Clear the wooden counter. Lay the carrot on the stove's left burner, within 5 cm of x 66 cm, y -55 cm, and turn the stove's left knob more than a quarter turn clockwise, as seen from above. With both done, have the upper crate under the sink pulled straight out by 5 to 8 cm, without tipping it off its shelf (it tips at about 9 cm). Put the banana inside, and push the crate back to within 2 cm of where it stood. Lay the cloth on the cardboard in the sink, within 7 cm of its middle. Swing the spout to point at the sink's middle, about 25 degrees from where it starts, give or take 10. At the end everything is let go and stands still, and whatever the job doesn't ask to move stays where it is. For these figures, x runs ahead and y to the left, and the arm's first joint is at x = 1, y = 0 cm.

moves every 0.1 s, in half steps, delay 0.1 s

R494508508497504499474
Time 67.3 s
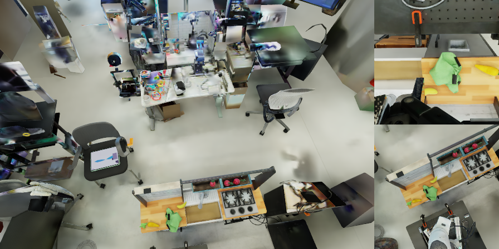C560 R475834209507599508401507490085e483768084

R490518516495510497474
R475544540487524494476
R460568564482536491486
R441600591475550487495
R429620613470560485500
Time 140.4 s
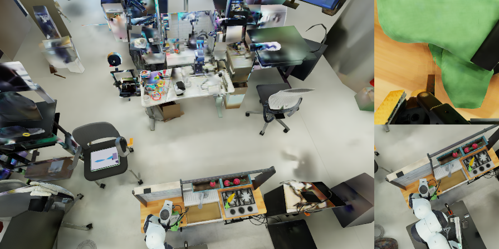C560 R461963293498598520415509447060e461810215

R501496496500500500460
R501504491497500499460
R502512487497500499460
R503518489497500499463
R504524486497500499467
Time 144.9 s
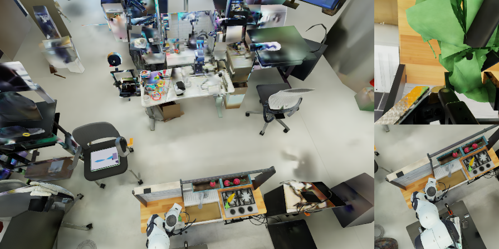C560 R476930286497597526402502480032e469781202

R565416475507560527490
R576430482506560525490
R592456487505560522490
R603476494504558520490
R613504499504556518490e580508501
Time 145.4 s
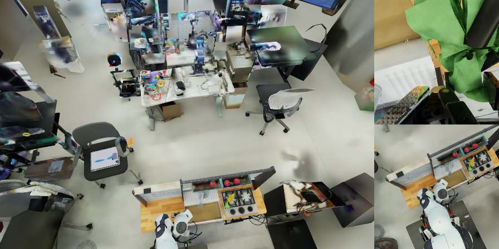C560 R491919279494595530402489516032e480772195

R623526504503554516490e588526513
R634544511502554514490
R643560519504552511490
R643568532506550511490
R641570539507546510472
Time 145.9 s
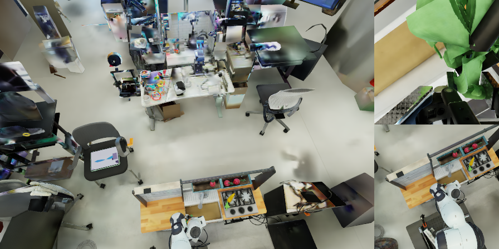C560 R515925274496595530412482545028e494775196

R637570546509544510472
R636570551511540507472
R625574562513538506490
R616578572512536505490
R600586581514534504490
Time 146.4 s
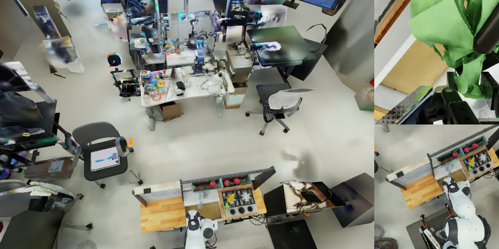C560 R538937274499595532427478564027e507788201

R592594588513536502490e549632541
R582596585513536500490
R574594579512534498490
R567590571512530498490
R565586563512528498490
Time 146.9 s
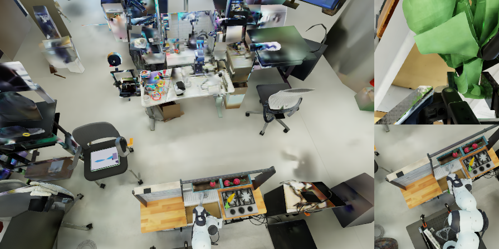C560 R550953282504594535439475575027e514805206

R563582559513524500490
R564580555513522502490
R560568550511518503490
R555558545512514505490
R545538540511510503490
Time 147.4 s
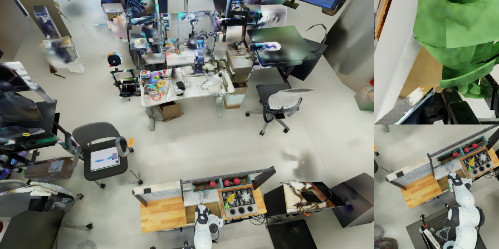C560 R556967286507593537446472580027e516821209

R533520538509506503490
R526508534509506503490
R521500533508504504490
R518498530508504504526
R517498526508504504526
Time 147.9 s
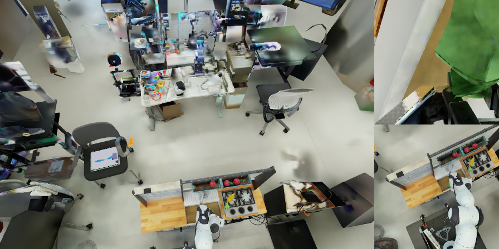C560 R559971288507592538448471580026e517827209

R517500520505504503526
R511504513503502503520
R505504509503502501512
R499502504
hold
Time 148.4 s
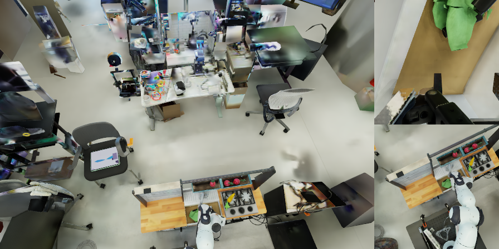C560 R562971291506591541450468580052e518829208

hold
R499496498
R501496497
R503496497
R503496497
R501496497
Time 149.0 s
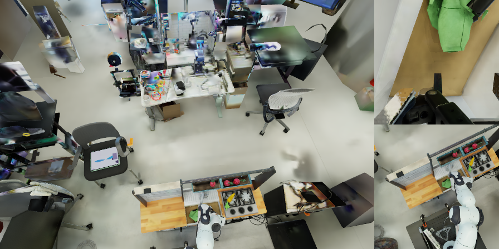C560 R561971291506591541450467580052e519829208

R499498498
R499498496
hold
R499498496
R499500496
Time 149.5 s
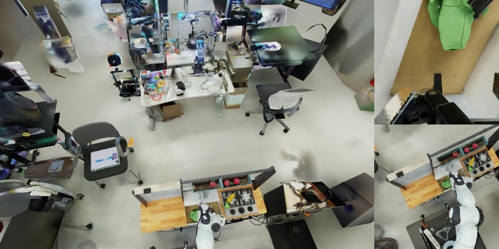C560 R562971291507591541451468581052e519829208

R498486492
R499474490
R494440481497496499500
R491410471497492499500
R471390461498480492460
R452382450496470489460
R433398442495460485460
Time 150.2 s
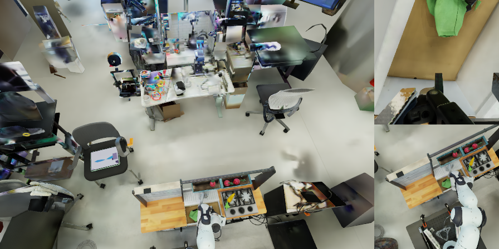C560 R561961290509590542445470578046e521821206

R423418437494454481460
R420436435493452479468
R421448437493450477477
R424454441493448477486e526446458
R423456443493448477495e509442468
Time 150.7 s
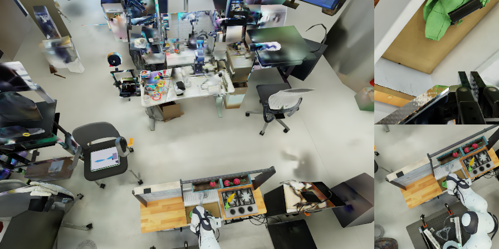C560 R549947284511590543423480561003e529808197

R416452449492448475500
R411448451492450475500
R395444473493454477500
R379442491493458479500
R373450524495472485500
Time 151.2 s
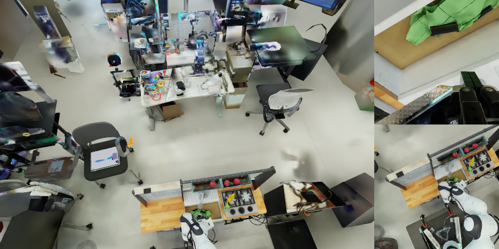C560 R533939279511589544407494536000e527801195

R371456548496482489500e358442561
R412470573496492493500e348456564
R459480587
R511484587
R547486581501500502500
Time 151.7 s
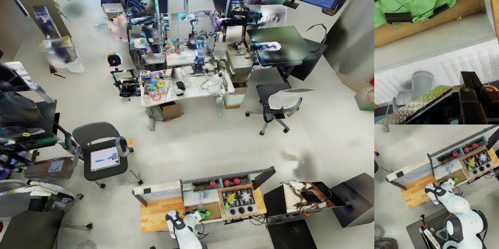C560 R513934288512590543403501524000e509794204

R567494550501496504500
R574502520501490504500
R571506498499488503500
R564508490499484504500e560500476
R555508488499480504500
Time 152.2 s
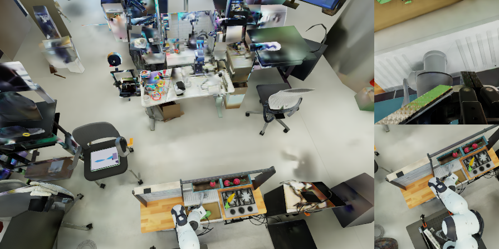C560 R524932295511589544402502521000e505793205

R546508487499478504500
R537508486497476505500
R532508488497476505500
R512508486497482505500
R496506482499488504500
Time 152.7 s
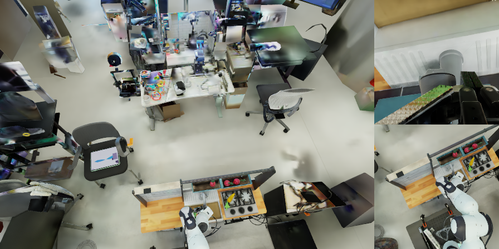C560 R534932294505589545400501509000e515793200

R478506463499494503500
R464504447
R466490427
R468476414
R478444406
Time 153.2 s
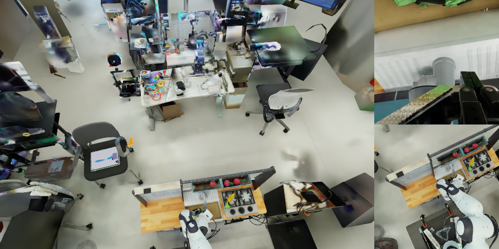C560 R530931288503589546400500507000e520791196

R489412401
R495388401498496501540
R498376402497496499540
R496388411496496499540e440372406
R491406419494498502540e431386417
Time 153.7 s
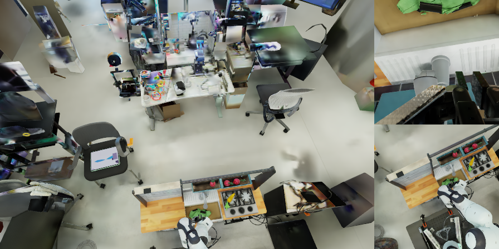C560 R529917275504588547400501506015e523779183

R489432434493500504540
R488452443493502504540
R490474457493502504540
R493486471496502506540
R494494481496502506532
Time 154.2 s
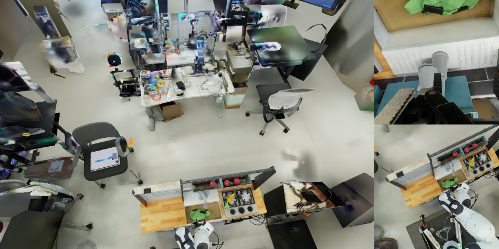C560 R528906267504588547400502505057e516767174

R496498487496502506523
R496500489496502506515
R497498490496504506506
R499498492497504505500
R502498493
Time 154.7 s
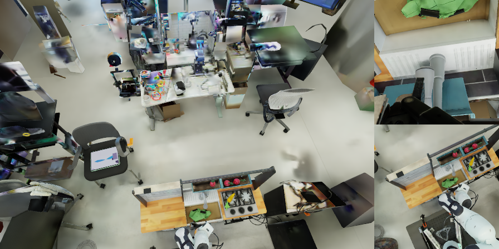C560 R527905266503589546400500505085e515766173

R503498495
hold
hold
hold
hold
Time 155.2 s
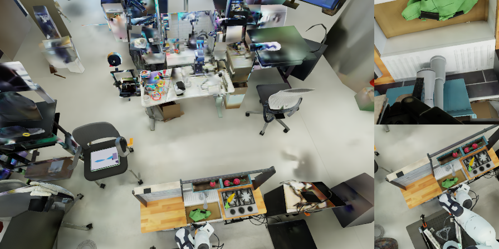C560 R528905265502589545400499506085e514765172

hold
hold
hold
hold
hold
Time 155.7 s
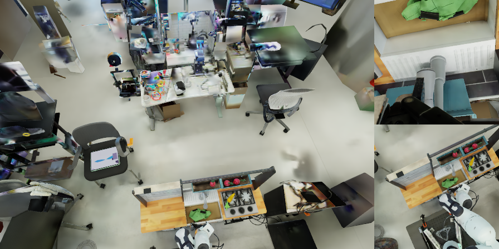C560 R528905265502589545400499506085e514765172

hold
hold
hold
hold
hold
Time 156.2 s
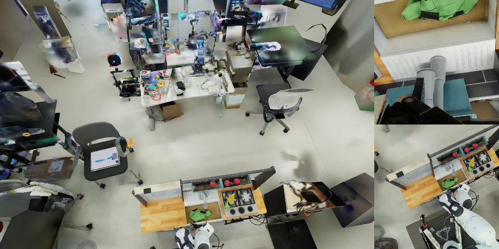C560 R528905265502589545400499506085e514765172

done
